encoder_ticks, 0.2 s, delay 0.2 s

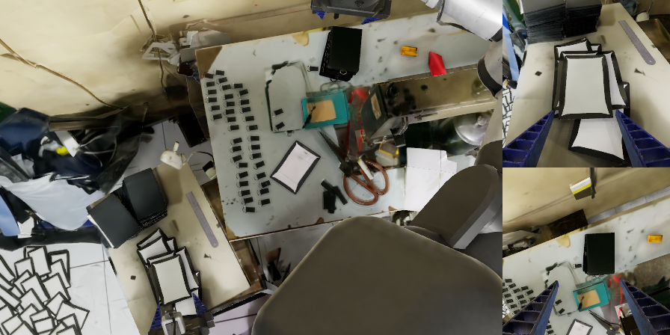R joints -27 -76 13 -88 -67 86 -24, 372 -505 192, 15 -20 -97, -82 -57 -1, 83. L joints 7 40 -51 -82 -102 17 -36, 250 184 -81, 71 -37 -60, -50 -86 -7, 84. Camera 179 -5 1042, 14 -15 -98, -74 -67 0
1738,1188,2200,1043,1289,3031,1773,83,2124,2502,1472,1115,890,2245,1636,84

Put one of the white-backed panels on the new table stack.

1738,1188,2200,1043,1289,3031,1773,84,2118,2500,1466,1124,886,2248,1628,84
